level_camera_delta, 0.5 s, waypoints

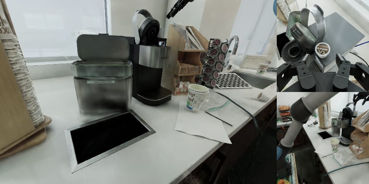R 164 -106 737, -64 77 -5, -8 0 100, 56. Camera 332, 2 42 91, 100 -5 0

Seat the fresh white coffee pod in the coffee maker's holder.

R451563495500500500499
